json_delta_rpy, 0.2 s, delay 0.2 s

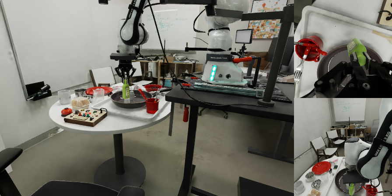R 494 127 207, 2 0 -100, 95 30 2, 19. Camera -16 935 430, 39 -86 -33, -91 -42 0

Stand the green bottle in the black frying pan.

{"arm": {"position": {"x": -0.4, "y": -29.0, "z": -0.4}, "rotation": {"roll": -0.2, "pitch": 0.1, "yaw": -0.2}, "grip": 0.00}}
